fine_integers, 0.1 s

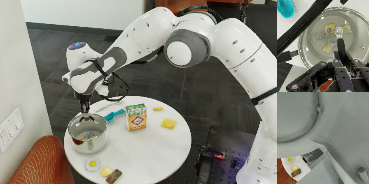R 711 -103 155, -1 0 -100, -46 89 0, 14. Camera 188 701 973, 27 -76 -59, -94 -33 0
71083,-10296,15525,7361,-30483,-11,1439

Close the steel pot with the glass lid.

71051,-10314,15538,7349,-30463,-37,0
